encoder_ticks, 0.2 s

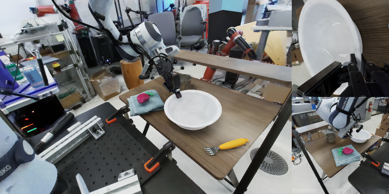R joints 37 45 -21 -105 -26 124 50, 557 45 72, -11 -64 -76, 16 74 -65, 10. Camera 180 -333 420, 42 73 -53, 81 -57 -15
2468,2561,1810,856,1756,3460,2617,10

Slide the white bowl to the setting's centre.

2466,2542,1823,820,1778,3470,2625,0
